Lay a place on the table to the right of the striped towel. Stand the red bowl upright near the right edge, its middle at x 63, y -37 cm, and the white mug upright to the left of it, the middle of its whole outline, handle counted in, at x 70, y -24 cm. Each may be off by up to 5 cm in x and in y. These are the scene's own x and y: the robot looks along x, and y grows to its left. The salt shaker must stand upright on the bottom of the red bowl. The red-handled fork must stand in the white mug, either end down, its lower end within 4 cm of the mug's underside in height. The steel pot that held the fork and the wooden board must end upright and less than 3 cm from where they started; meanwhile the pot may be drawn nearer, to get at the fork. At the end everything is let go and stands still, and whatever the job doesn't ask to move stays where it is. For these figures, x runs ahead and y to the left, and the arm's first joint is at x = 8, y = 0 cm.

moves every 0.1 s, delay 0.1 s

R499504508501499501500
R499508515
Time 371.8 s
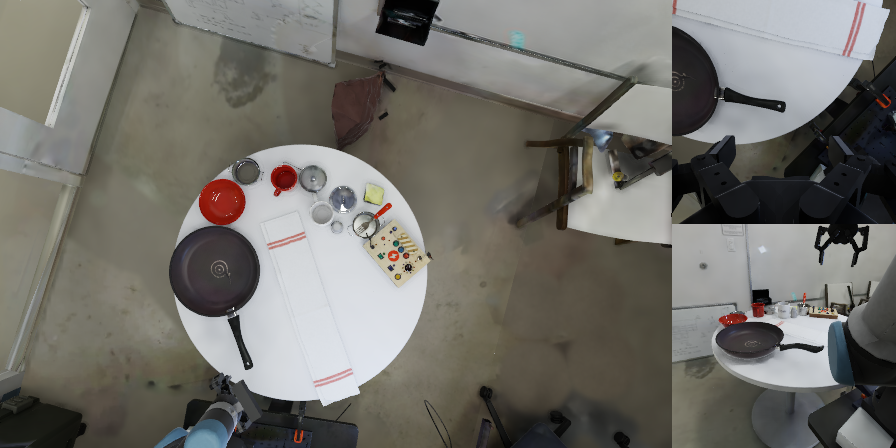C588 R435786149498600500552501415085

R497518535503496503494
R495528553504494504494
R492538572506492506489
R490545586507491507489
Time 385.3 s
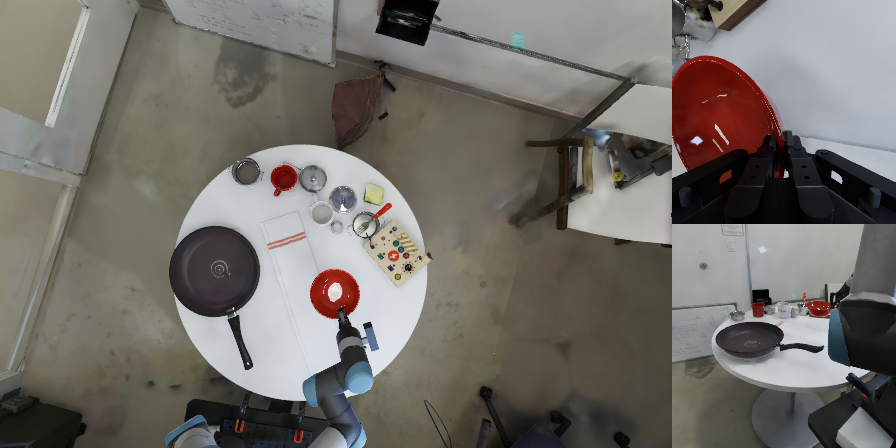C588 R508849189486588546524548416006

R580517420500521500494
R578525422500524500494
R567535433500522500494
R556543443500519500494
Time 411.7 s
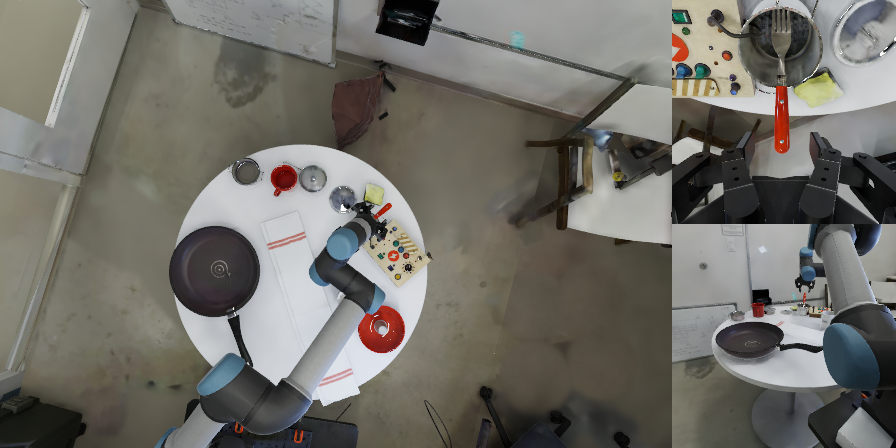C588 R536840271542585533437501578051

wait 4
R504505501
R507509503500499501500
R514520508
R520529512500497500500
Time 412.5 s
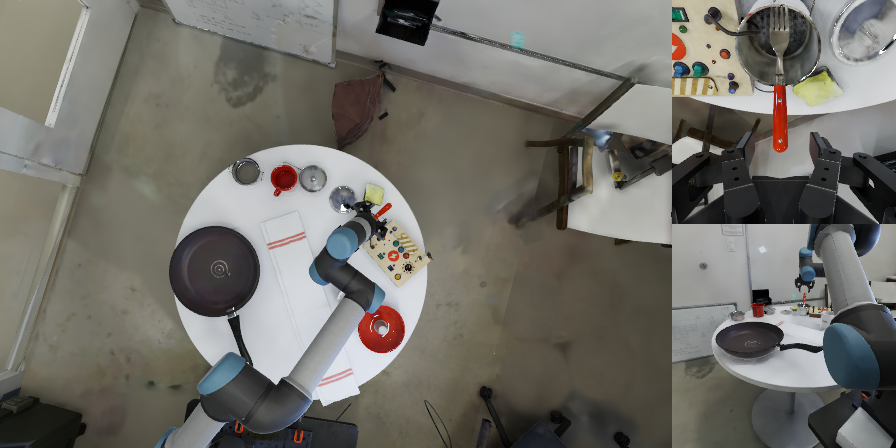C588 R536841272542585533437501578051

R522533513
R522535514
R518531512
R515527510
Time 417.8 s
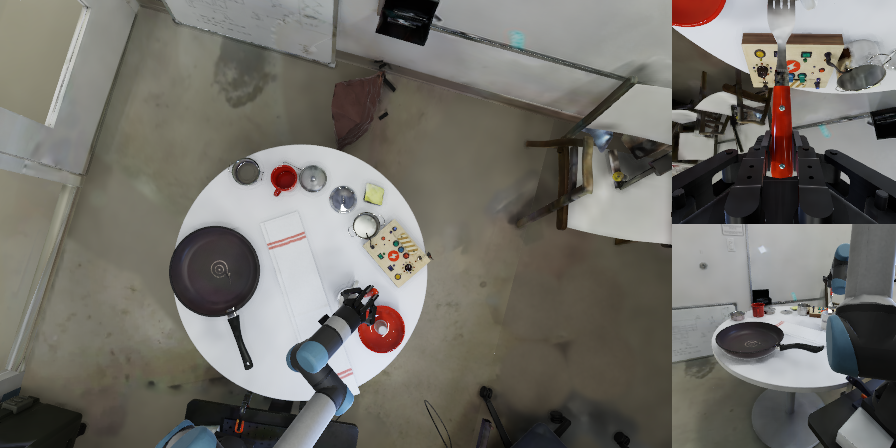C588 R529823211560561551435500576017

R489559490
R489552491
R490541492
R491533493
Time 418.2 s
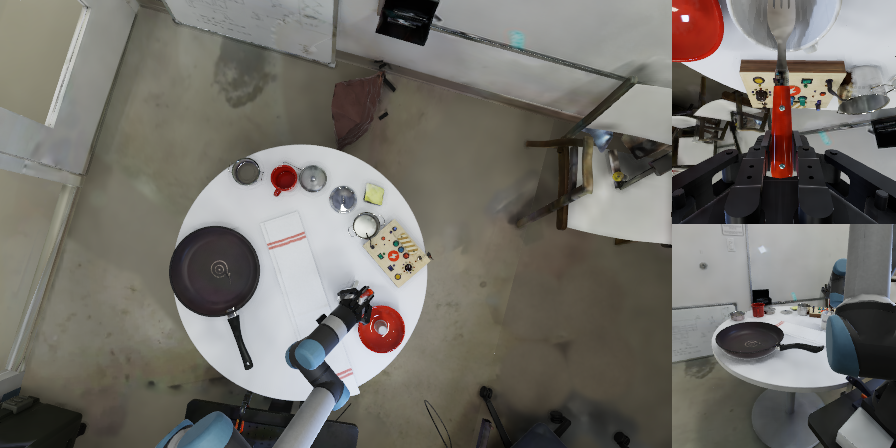C588 R527836209560561551435500576017

R494523495
R496516496
R498510498
R499507499
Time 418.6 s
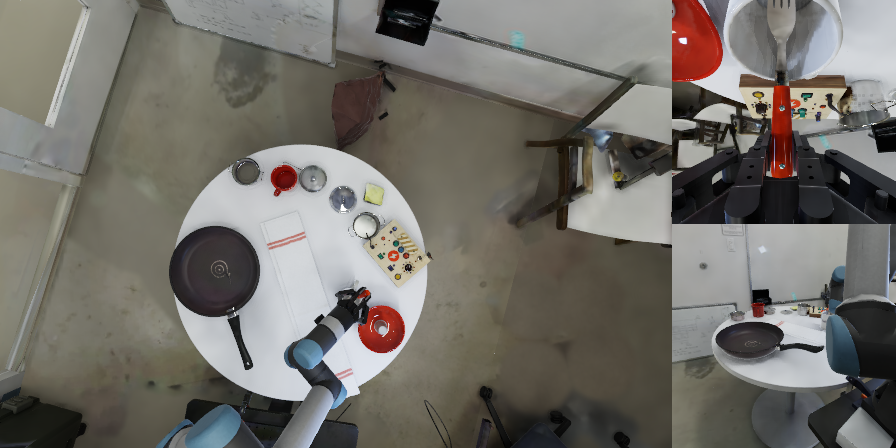C588 R525842208560561551435500576017

R499505499
R499504499
R499504499
R500503500
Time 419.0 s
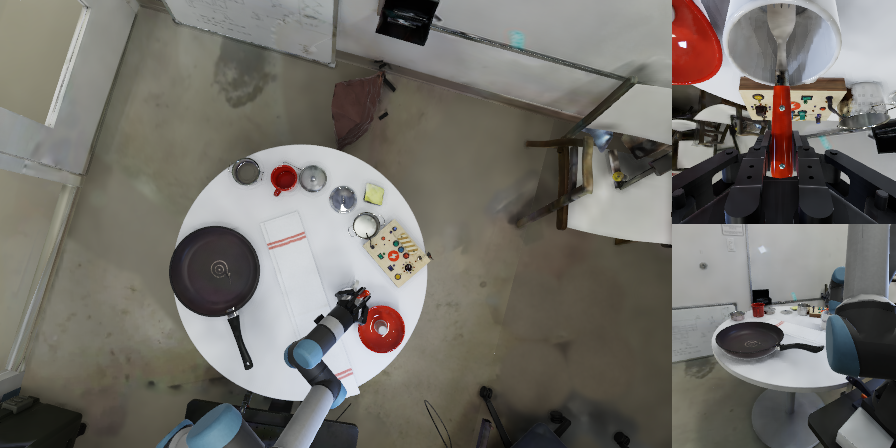C588 R525843208560561551435500576017

hold
hold
hold
hold
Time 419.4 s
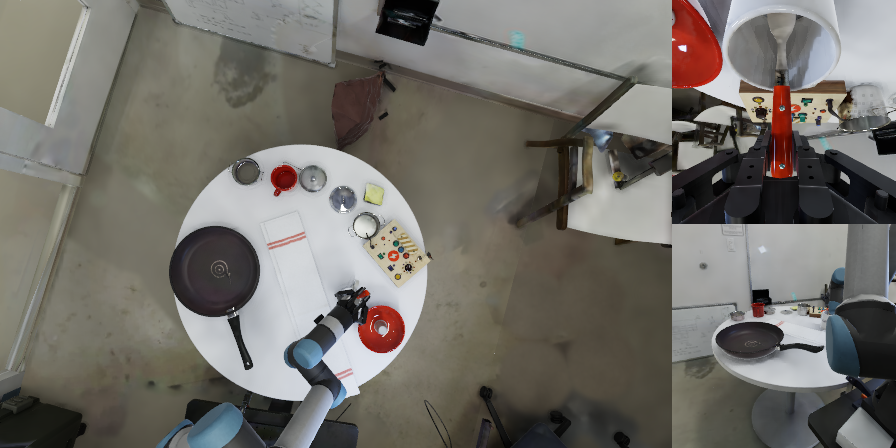C588 R525843208560561551435500576017

hold
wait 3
R500499500500500500531
R500499500500500500531
R500499500500500500531
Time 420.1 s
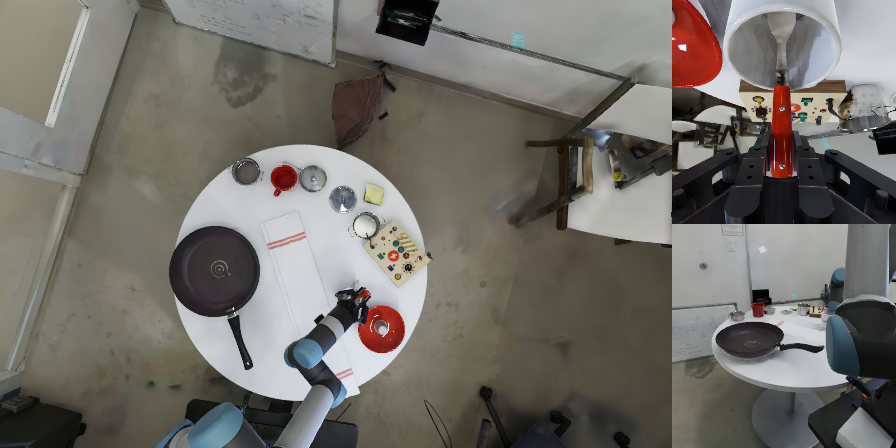C588 R525843208560561551435500576017

R500499500500500500531
R500499500500500500523
R500499500500500500508
hold
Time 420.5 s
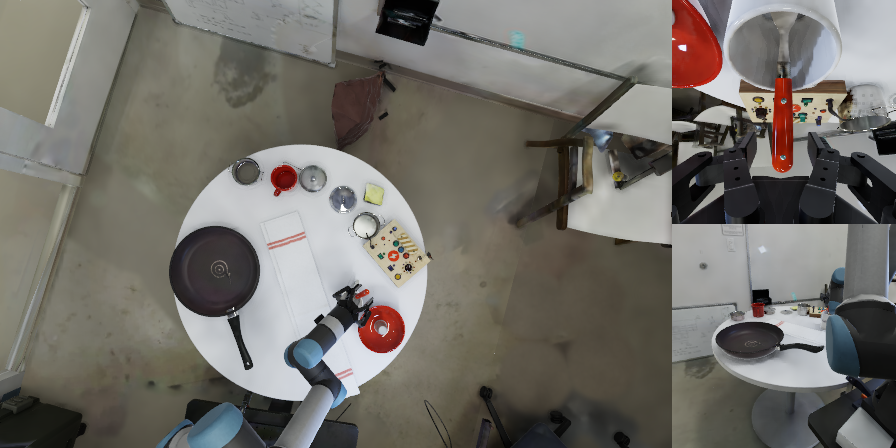C588 R525843208560562551435500576048

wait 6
R496493497
R493487494
R485470487
R477455481
R473437478500500500511
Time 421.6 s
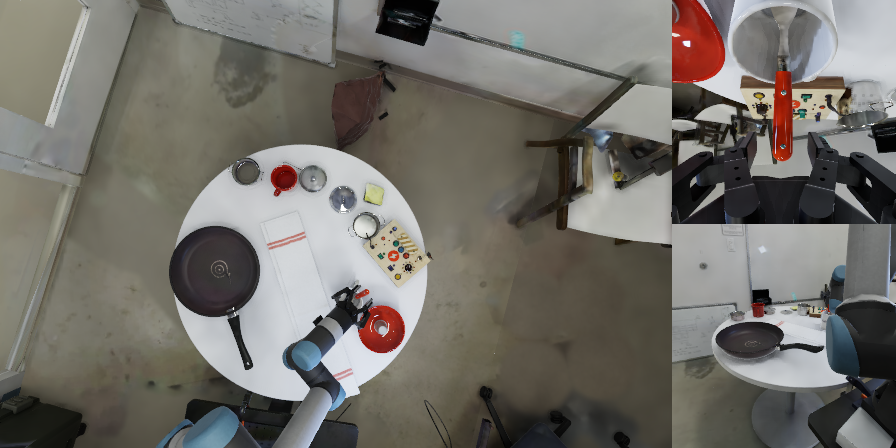C588 R524839207560561551435500576048

R472423476499500500511
R475421478499500500519
R478424481499500501519
R482438485500500501513
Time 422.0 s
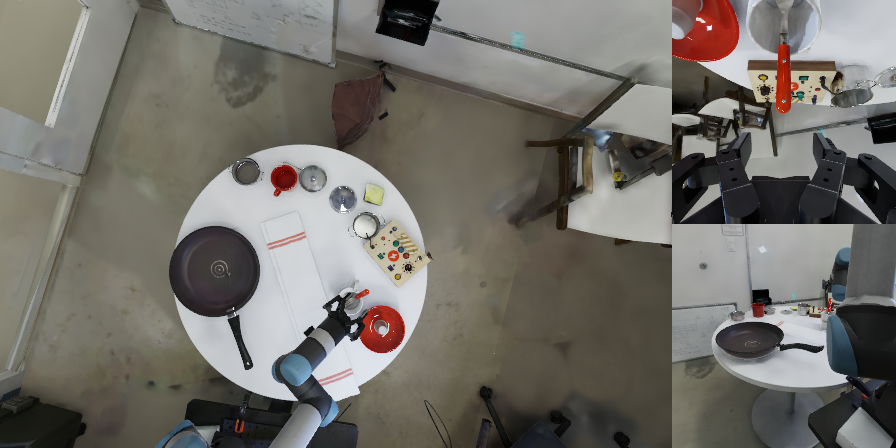C588 R518822202561561551435501576058

R486452489500500501511
R490469492500500500505
R494483495
R496492497
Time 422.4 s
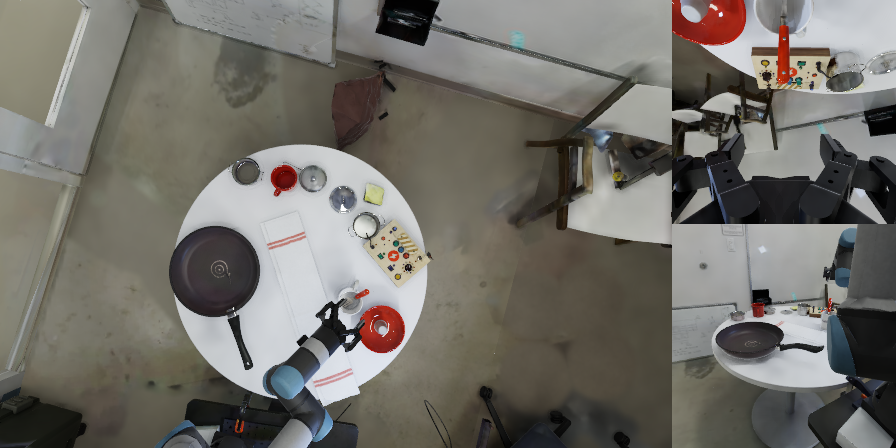C588 R515809199560561551435500576070

R498498498
R498501499
R498502499
R498502499
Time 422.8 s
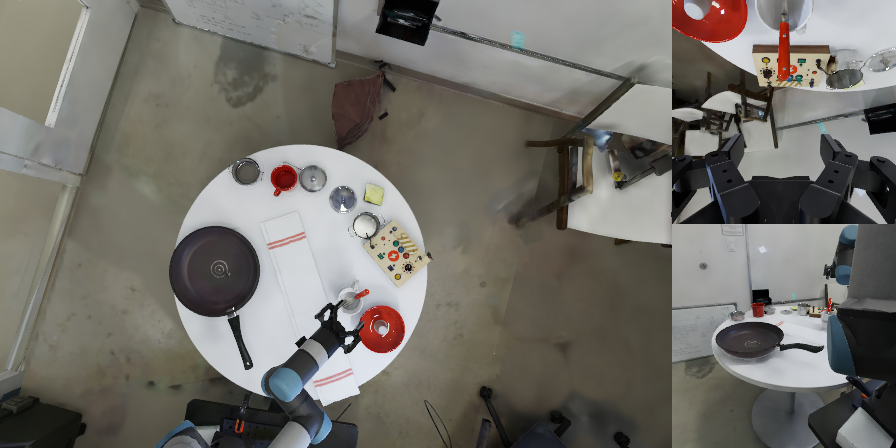C588 R514807198561561551435501576070

R499502500
hold
hold
hold
hold
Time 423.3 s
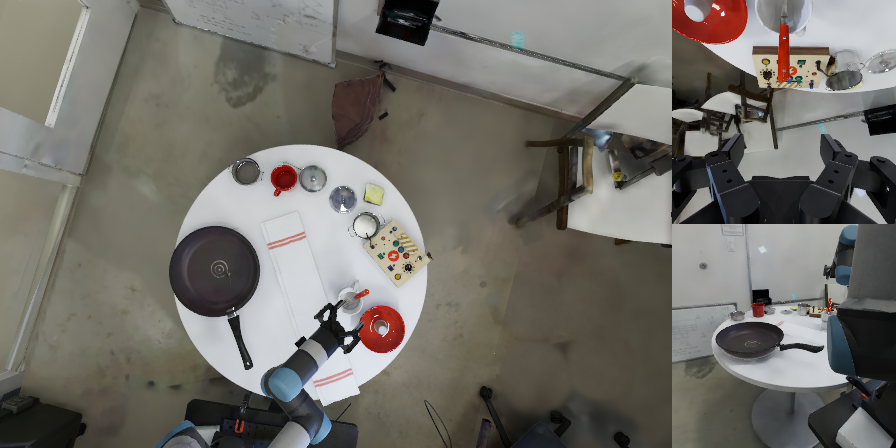C588 R514808198561561551435501576070

hold
hold
hold
hold
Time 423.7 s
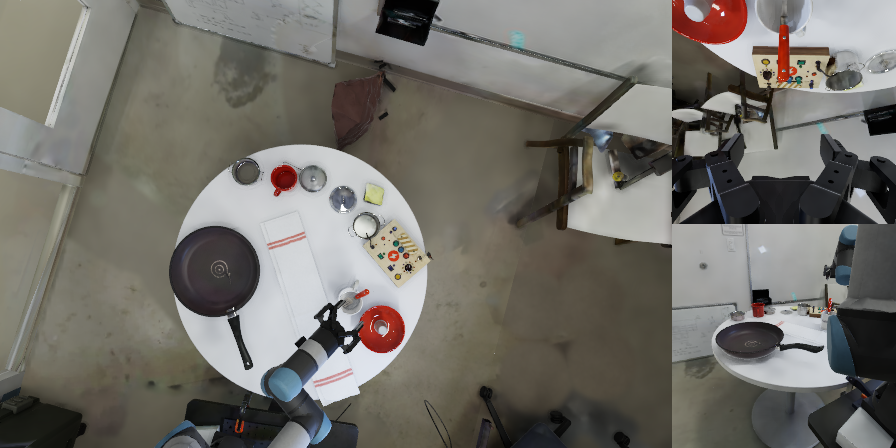C588 R514808198560561551435501576070

hold
hold
hold
hold
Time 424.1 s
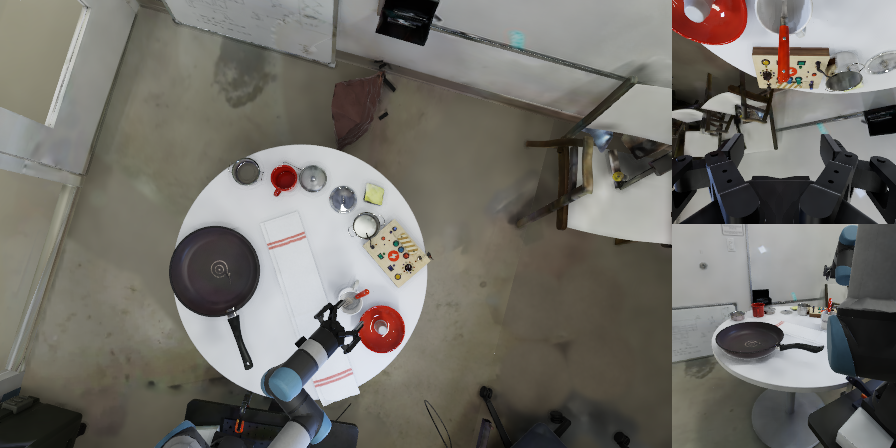C588 R514808198560562551435501576070

done
